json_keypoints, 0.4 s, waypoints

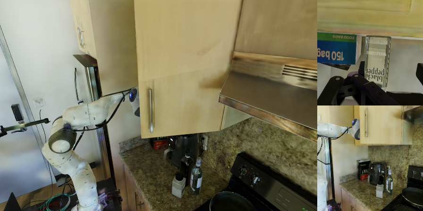R 636 -88 703, 98 2 -22, -3 100 -4, 78. Camera 78 -812 1056, 41 81 -42, 89 -46 0
{"arm": {"points": [519.0, -90.7, 729.0, 637.5, -137.2, 704.5, 634.6, -39.3, 700.8]}}

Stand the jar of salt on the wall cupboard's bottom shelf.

{"arm": {"points": [467.0, -75.0, 573.7, 587.6, -114.1, 547.2, 577.9, -16.9, 540.3]}}
